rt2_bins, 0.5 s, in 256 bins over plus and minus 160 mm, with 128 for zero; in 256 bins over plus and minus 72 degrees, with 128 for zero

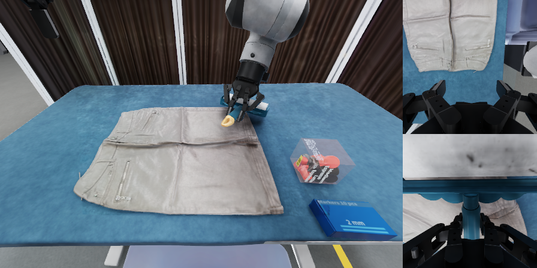R 515 -95 61, -46 29 -84, -49 -87 -3, 27. L 331 253 310, 0 1 -100, -100 -3 0, 85. Camera 84 -10 361, 74 4 -67, 5 -100 -1

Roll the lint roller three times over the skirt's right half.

0 128 128 129 128 129 128 255 128 128 128 128 128 128 0
